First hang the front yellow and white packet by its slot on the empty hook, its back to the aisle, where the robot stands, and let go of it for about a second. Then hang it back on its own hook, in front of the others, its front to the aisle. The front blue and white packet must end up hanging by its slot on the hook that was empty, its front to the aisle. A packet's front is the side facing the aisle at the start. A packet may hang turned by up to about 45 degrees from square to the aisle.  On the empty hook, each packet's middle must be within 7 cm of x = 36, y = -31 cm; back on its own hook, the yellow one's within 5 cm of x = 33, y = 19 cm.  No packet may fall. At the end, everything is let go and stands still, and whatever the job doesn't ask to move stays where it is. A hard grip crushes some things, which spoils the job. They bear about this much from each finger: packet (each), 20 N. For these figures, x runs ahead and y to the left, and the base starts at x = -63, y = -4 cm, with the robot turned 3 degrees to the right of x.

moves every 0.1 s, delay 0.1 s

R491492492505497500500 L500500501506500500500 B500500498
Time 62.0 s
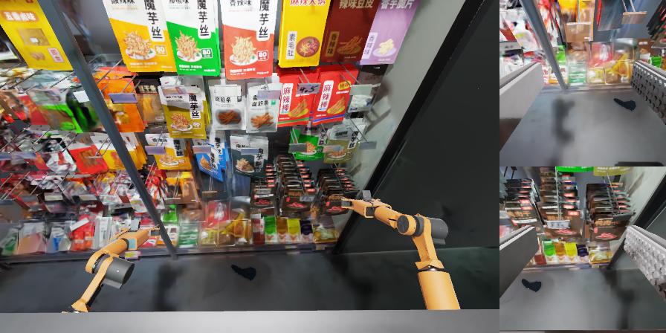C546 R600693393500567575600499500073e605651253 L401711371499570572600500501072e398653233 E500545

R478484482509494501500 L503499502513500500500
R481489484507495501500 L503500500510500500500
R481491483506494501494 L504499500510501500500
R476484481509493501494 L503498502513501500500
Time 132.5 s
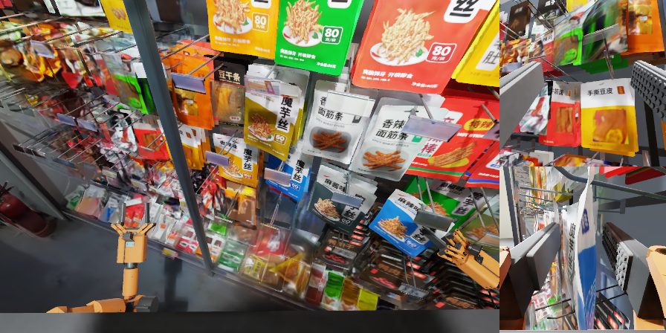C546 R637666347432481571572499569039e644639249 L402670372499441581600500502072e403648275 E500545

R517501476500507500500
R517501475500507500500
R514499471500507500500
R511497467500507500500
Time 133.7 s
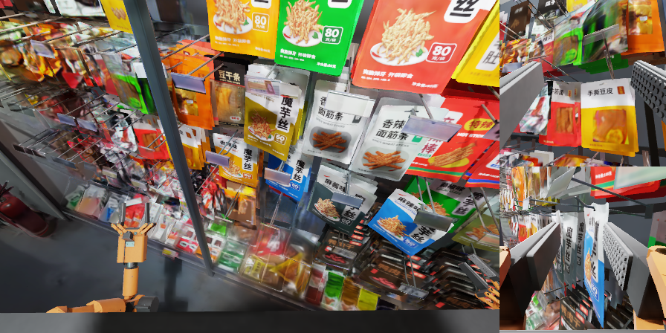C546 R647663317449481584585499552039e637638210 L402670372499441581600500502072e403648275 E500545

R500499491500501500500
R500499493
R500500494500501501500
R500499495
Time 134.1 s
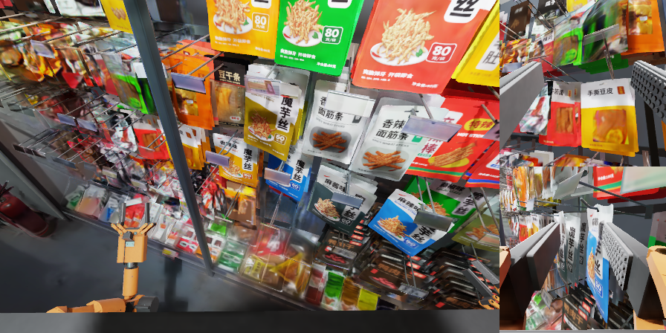C546 R646662314449481584586499551039e636638207 L402670372499441581600500502072e403648275 E500545

R500499495500501500500
R500500494
R500500495
R500500498e494502499
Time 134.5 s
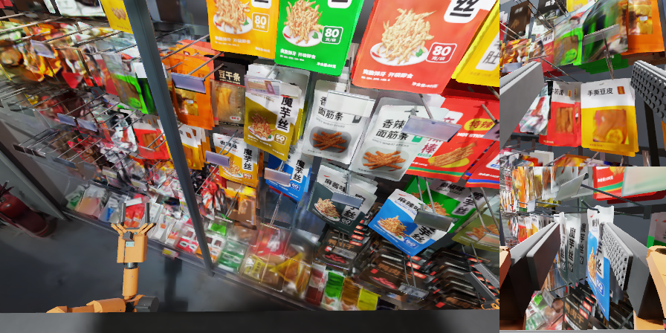C546 R647662312450481585586499551039e635637205 L402670372499441581600500502072e403648275 E500545

Re495503500
hold
hold
hold
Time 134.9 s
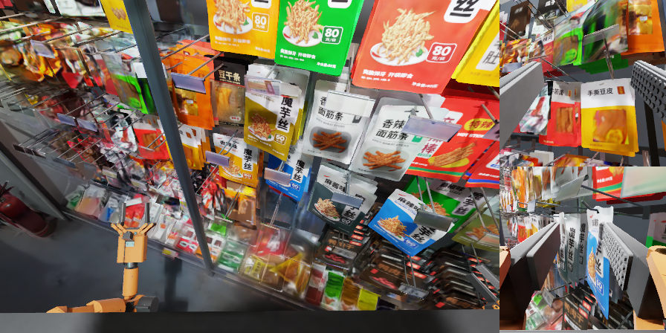C546 R647662312450481585586499550039e634638204 L402670372499441581600500502072e403648275 E500545

hold
hold
hold
hold
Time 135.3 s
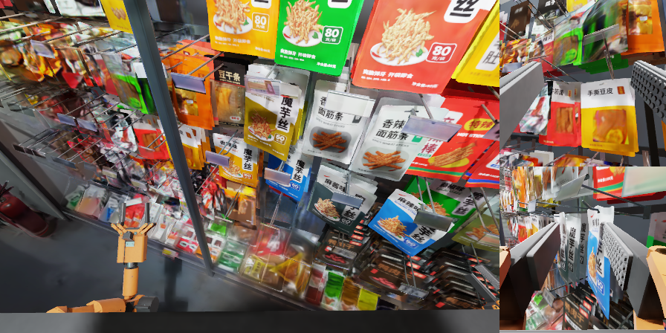C546 R647662312450481585586499550039e634638204 L402670372499441581600500502072e403648275 E500545

hold
hold
hold
hold
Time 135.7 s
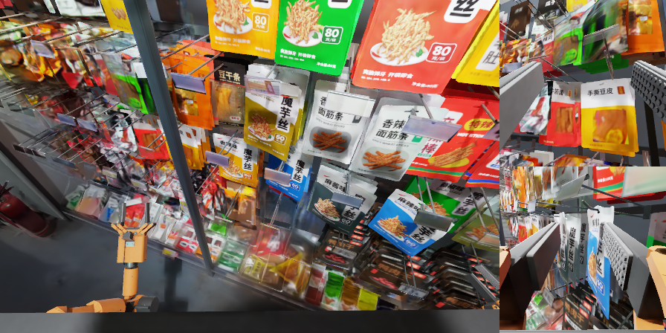C546 R647662312450481585586499550039e634638204 L402670372499441581600500502072e403648275 E500545

hold
hold
hold
hold
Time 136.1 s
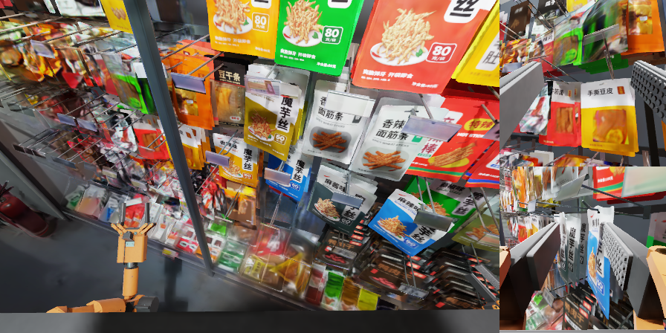C546 R647662312450481585586499550039e634638204 L402670372499441581600500502072e403648275 E500545

done
